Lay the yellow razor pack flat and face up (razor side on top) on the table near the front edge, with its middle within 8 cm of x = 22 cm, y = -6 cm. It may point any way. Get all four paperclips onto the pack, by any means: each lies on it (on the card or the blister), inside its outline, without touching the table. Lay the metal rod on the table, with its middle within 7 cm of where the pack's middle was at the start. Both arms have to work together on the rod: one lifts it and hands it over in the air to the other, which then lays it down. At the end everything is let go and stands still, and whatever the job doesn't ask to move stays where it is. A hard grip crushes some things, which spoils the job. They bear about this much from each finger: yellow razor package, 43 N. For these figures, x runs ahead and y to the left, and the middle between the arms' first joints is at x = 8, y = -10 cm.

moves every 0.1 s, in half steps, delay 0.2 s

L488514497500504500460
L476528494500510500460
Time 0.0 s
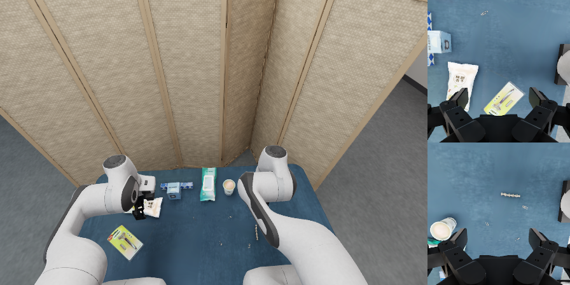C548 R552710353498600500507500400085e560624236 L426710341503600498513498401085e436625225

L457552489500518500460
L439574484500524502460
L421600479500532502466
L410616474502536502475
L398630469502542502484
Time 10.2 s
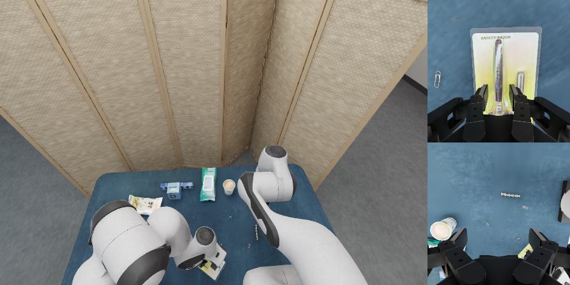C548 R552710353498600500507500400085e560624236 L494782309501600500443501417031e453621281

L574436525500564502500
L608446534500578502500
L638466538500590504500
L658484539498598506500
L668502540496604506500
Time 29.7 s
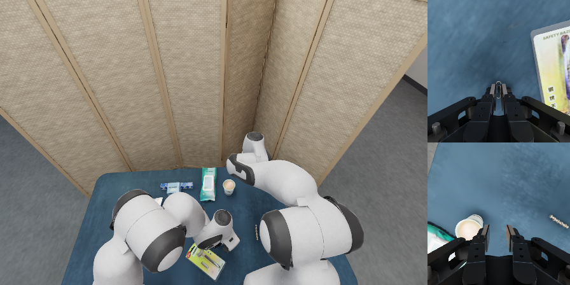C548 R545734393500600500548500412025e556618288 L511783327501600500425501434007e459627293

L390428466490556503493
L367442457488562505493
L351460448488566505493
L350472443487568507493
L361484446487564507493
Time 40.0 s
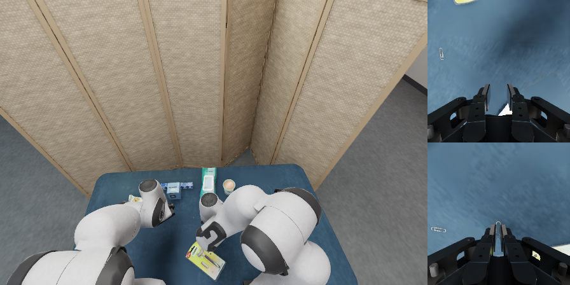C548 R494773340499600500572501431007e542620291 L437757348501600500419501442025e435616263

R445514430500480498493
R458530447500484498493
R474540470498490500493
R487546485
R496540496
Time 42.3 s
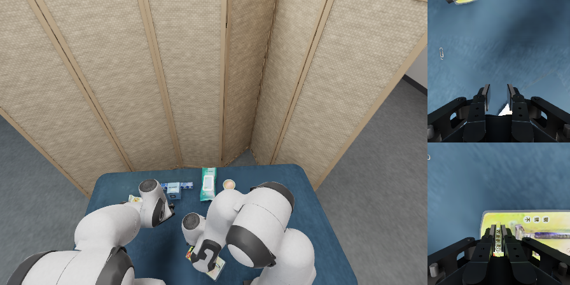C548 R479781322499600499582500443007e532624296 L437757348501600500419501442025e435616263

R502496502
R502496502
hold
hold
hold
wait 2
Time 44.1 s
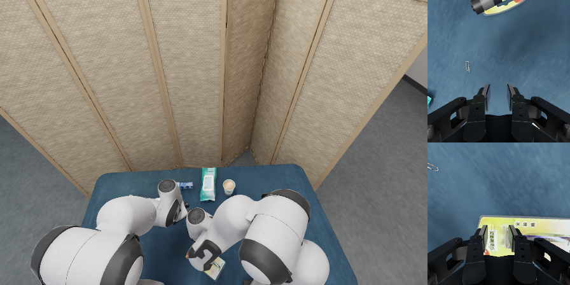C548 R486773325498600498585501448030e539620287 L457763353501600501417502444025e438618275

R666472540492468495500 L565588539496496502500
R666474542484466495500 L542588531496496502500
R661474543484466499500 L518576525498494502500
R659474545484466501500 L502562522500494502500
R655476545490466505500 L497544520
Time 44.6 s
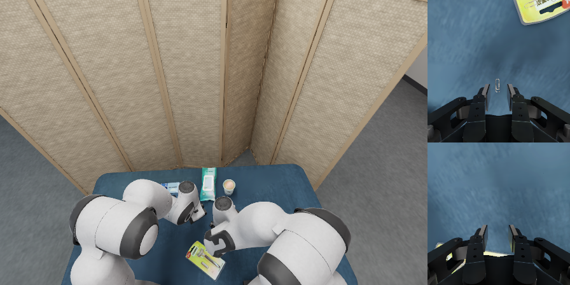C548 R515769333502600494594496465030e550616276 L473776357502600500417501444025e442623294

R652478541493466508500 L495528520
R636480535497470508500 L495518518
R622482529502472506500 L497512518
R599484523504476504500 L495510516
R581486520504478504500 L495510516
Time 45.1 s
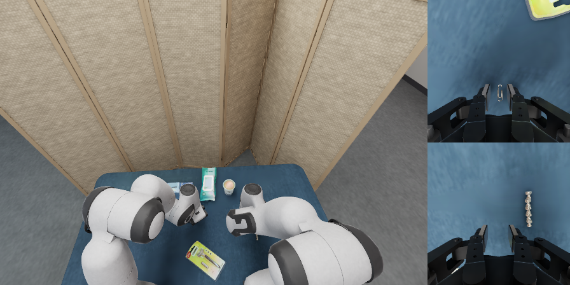C548 R545765342500599490599498484030e558616273 L474783357502600499418501443025e443628302

R559488514504484504500 L495512514
R545490513504488502500 L495512514
R527494510504492502500 L495510514
R513496509 L495508516
R508496507 L495506516
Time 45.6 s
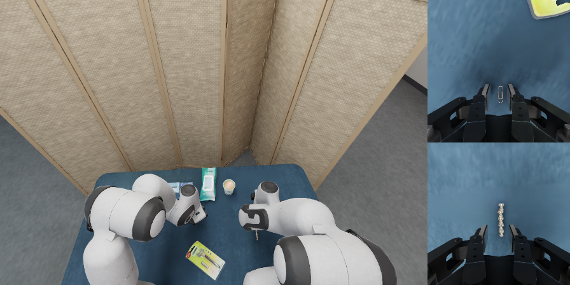C548 R558763345499600492600500494030e561616271 L474784357502600500418502443025e443628304

R504498506 L495506516
R504498506 L495506516
R504498506 L495506516
R504498506 L495506516
R504498504 L495506516
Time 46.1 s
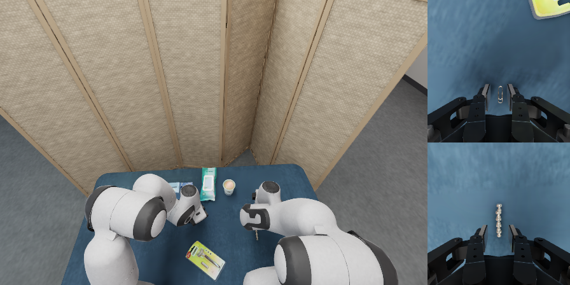C548 R559763345499600492600501495030e561616270 L474784357501600500418501442025e444628304

L495506516
L495506516
L495506516
L495506516
L495500516
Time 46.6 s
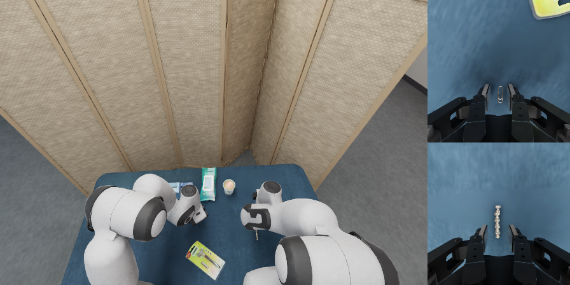C548 R560763345499600493600501496030e561616270 L474784357501600500418501442025e444628304

L495494516500502502500
L493486516
L493478516
L491480513
L485486507
L482492499
L482498497
L484500497
L484502495
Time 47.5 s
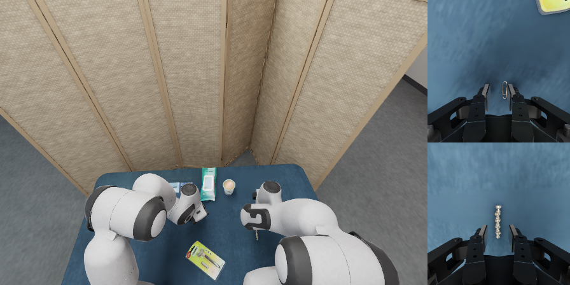C548 R560763346499600493600501496030e561616270 L474783360502600501419502442025e444629304

L486506495
L486506495
L488508497
L490508499
L490506499
L490506499
L490506499
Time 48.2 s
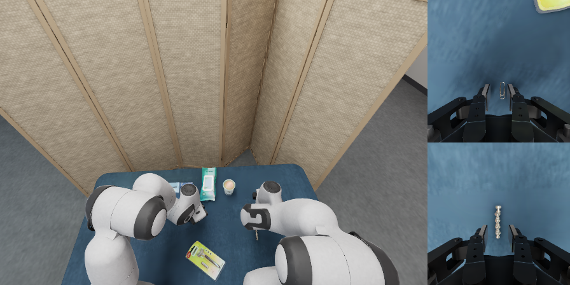C548 R560763346499600493600501496030e561616270 L474784359501600501418501442025e444629304

L490506499
L490506499
L490506499
L490506499
L490506499
R498516500 L490504499498502502475
R498532500 L490502499498502502475
R500558500 L492500501498502500478
R500580496500502498500 L496500502498502500488
R500590494500502498500 L494500502498502500493
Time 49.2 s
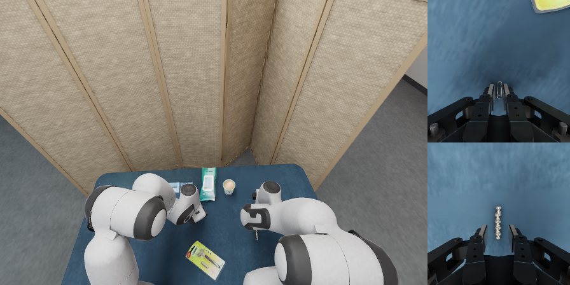C548 R559764346499600494600501496030e561616273 L473784359501600500418501442010e443629304

R501594492502502500500 L494498502498502500493
R500580494 L496486502498502500493
R502566494 L494474502
R502550496 L497454492498500502493
R500538502 L495434482496496506493
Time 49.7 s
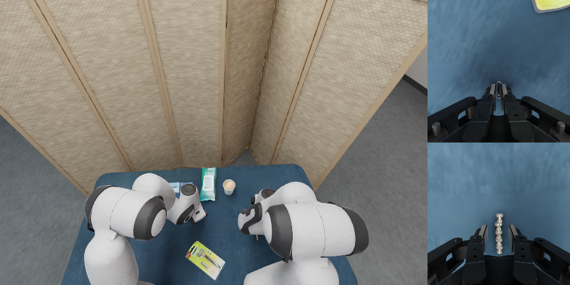C548 R559777345499600496600501494030e558618290 L473784359501600501418501442007e443628303

R500528504 L495426450493490508493
R500522504 L497422422493486510493
R504518502 L498436384493480514493
R504516502 L500450356493476516493
R506512502 L503464334491474517493
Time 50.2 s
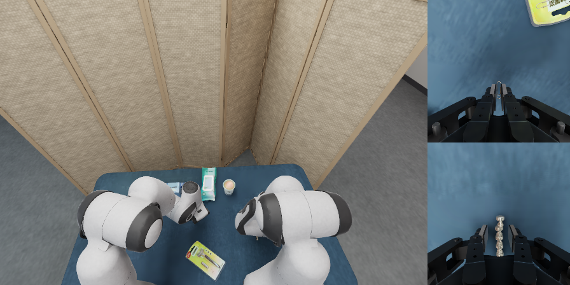C548 R559782345499600495600501495030e556621299 L475778357500600499420499440007e443625298

R504510502 L504472322491472517493
R504508502 L502478328491472517493
R504508502 L497480337493472518493
R504508500 L492486357493474516493
R504506500 L491492373493476514493
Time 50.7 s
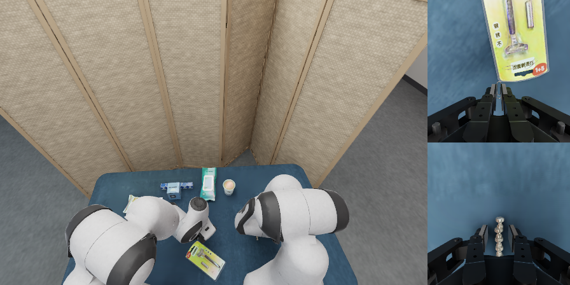C548 R559783345499600495600501495030e556621301 L480774328492599492431489428007e445619280

R502504500 L487506399495480512493
L486518419495482512493
L486524447495486510493
L488530467498488506493
L491528483498492504493
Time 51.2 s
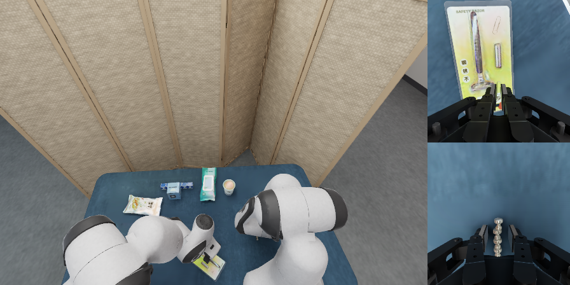C548 R560784345499600496600501495030e556622302 L481775309487598488441482421007e446618271

L491526489
L489520491
L488514495
L488508499
L488504501
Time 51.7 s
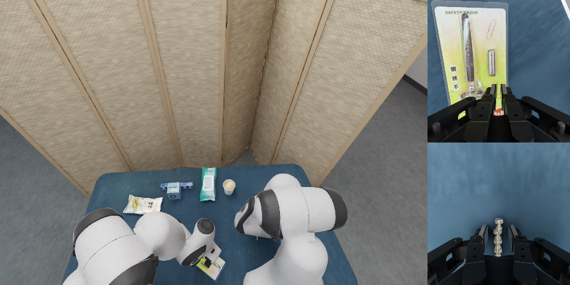C548 R559784345499600496600501495030e556622302 L481779305486598486444480420007e448619276

L490502501
L490502501
L490502501
L490502501
L492502499
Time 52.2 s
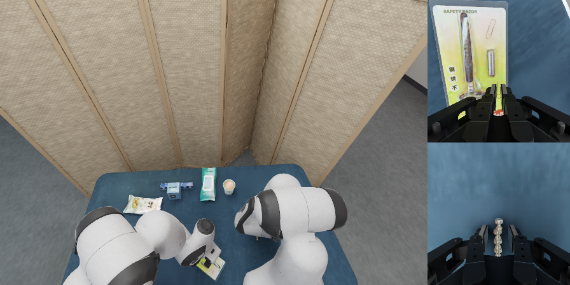C548 R559784345499600496600501495030e556622302 L481780305485598486444480419007e448619277

L496502498
L498500496
L500500496
hold
hold
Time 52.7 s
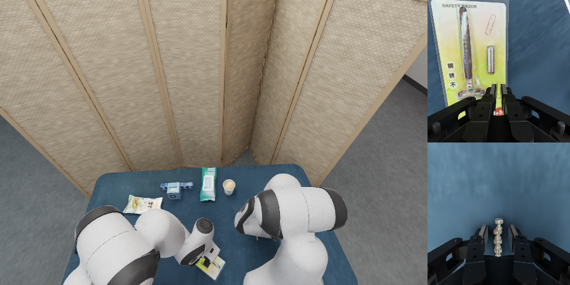C548 R559784345499600496600501495030e556622302 L480780306485598486445480419007e448619278

hold
hold
hold
R500500500500500500470 L498498500500500500514
R500500500500500500470 L498498500500500500508
R500500500500500500474 L500498500500500500507
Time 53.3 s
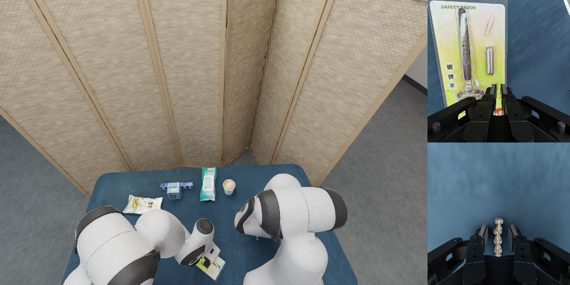C548 R559784345499600496600501495028e556622302 L480780305485598486445480419007e448619277

R500500500500500500483
R500500498500500500489
R500500498500500500489
R500500498500500500489
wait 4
L500482500500496500500
L498466500498492500500
L498444504492466503523
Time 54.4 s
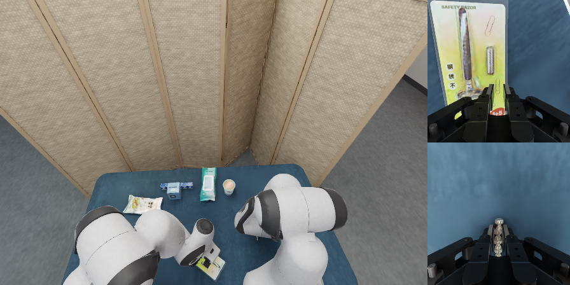C548 R559784345499600496600501495011e556622302 L480780305485598486445480419015e448619277

L495428508485442507523
R500488500 L501420520481424507520
R500474500 L506418532478414506511
R494452502500498506490 L509424543476408502500
R486432501497498514490 L511432549474406500500
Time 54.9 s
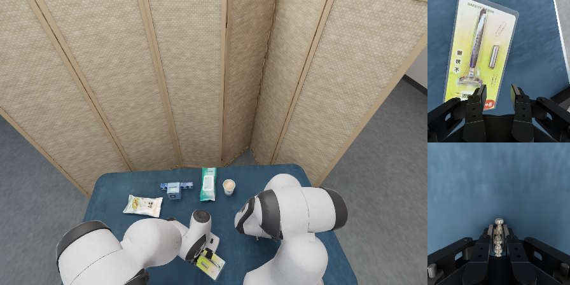C548 R560784345499600496600501495011e556622301 L480771307490596476473474407037e444617267

R462416503498496522490 L512442555472404496500
R443404508500494530490 L514448557472404494500
R409406514503492536490 L514454561472404492500
R380414518505490542490 L516456563473404488500
R354426524503488546490 L518458565473404486500
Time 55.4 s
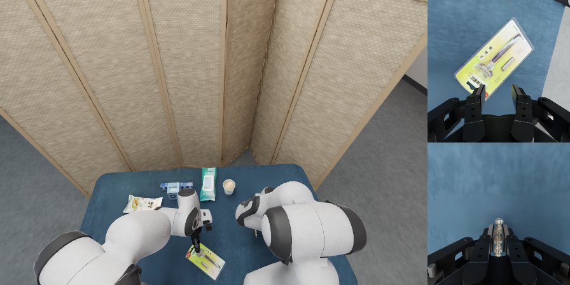C548 R555773346490599495599510496011e558618288 L481760317511593464529462412038e440616264

R340436527501486550490 L517460567475404482500
R335444533499486550490 L517460567477406480500
R337448537497486550490 L515460567479406479500
R347454538497488548490 L513458569482406477500
R359460538495488544490 L511456571486406477500
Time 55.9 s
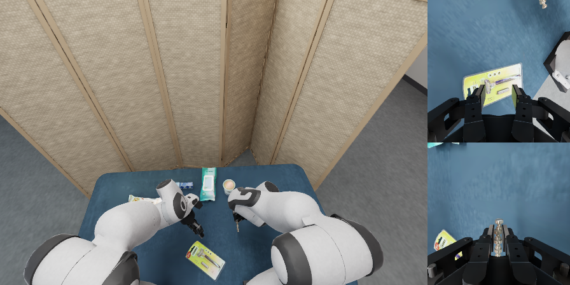C548 R529761349461592496592539502011e559616276 L484753330543585470568448449038e438616266

R377470536495490538490 L507460569491410479500
R391478535494490532490 L504464562495412482500
R410486532494492528490 L501472546497434486500
R422490529494492524490 L500478530497454490500
R440496524497494516490 L503486514496476496500
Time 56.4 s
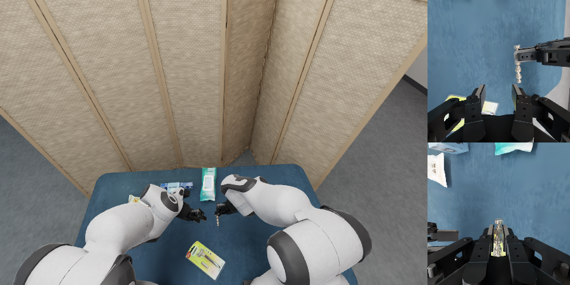C548 R504752353439579493579561506011e557616280 L486745344566575498575434496038e437616262

R454498521497494512490 L504492506498488498500
R469502516498496506490 L504498502498494500500
R477502512498496504490 L504500500
R483504511 L504500498
R487504509 L504500498
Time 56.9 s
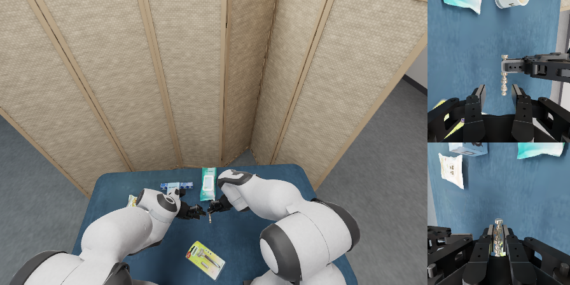C548 R496750356433574491573568507011e554617284 L486743347568573507573432506038e436616259

R487506509 L504500498
R487506507
R489506507
R494506506
R496504504
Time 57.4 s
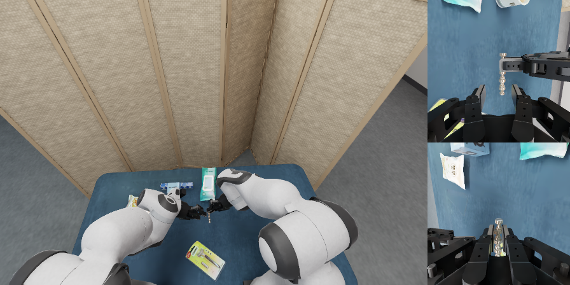C548 R495750356433573490573568507011e554617285 L487743347567573507573432508038e436616259

hold
hold
hold
R502496498
R502496498
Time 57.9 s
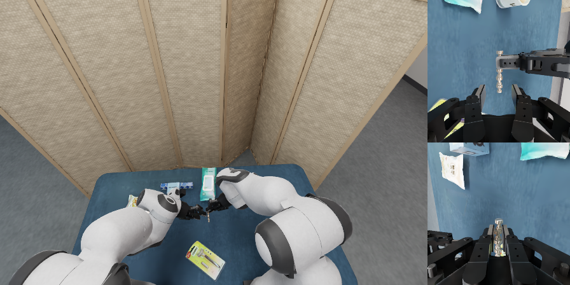C548 R494751357433573489573568507011e552618287 L486743347568573507573432508038e436616259

R502496498
R502496498
R502496498
R502496498
R502496498
R502496498
R502496498
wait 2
R502500496
R502502496
hold
L510510503
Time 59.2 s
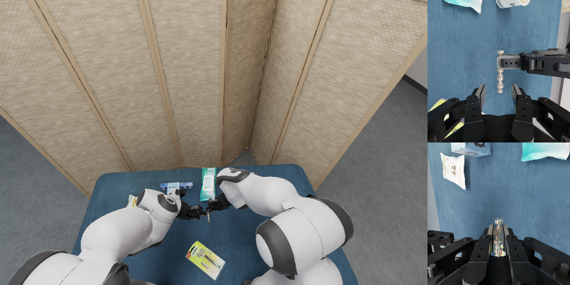C548 R494750357432573489572568508011e553618287 L486743347568573507573432508038e436616259

L520518507
L531528510
L537540513
L539544517
L537546519
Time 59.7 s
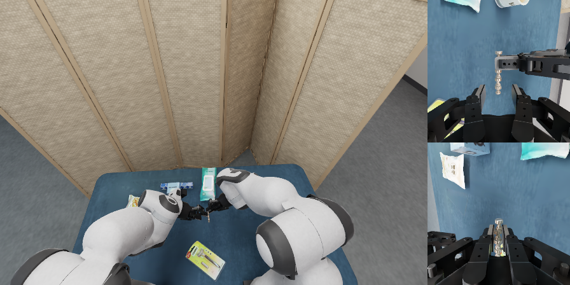C548 R494751357432573489573568507011e553618287 L489744347568573508573432509038e436616260

L529540520
L525534520
L517526519
L513518519
L509514517
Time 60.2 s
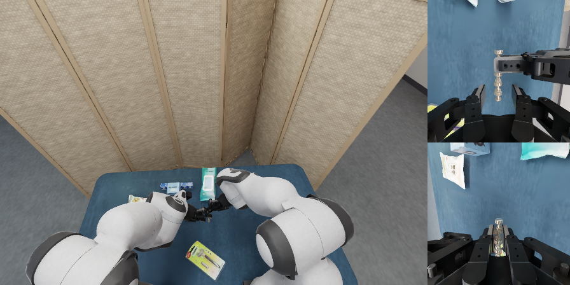C548 R494751357432573489573568507011e553618287 L493749347568573507573432509038e438616267

L507510517
L507510515502502500462
L507510515502502500462
L507510513500502500465
L503508508500500500474
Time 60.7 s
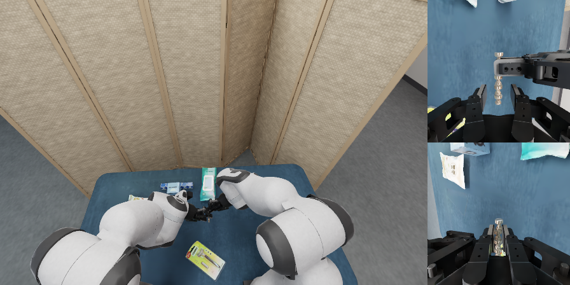C548 R494751357432573489573568507011e553618287 L494750348568573507573432509030e439617269

L502506506500500500484
R496498498 L502502504500500500488
R494498498 L500502502500498500488
R494498498 L500502502500498500488
R494498498
